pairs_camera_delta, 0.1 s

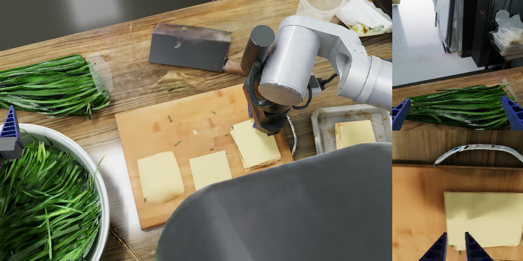R 123 -22 875, 0 26 96, 31 92 -25, 21. L -366 -31 703, -1 -85 53, 100 -4 -3, 103. Camera 900, 0 -26 -97

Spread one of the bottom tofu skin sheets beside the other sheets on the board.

R: position x=-6 y=-1 z=+6 rotation rx=+0.1 ry=-0.2 rz=-0.4 grip=+1
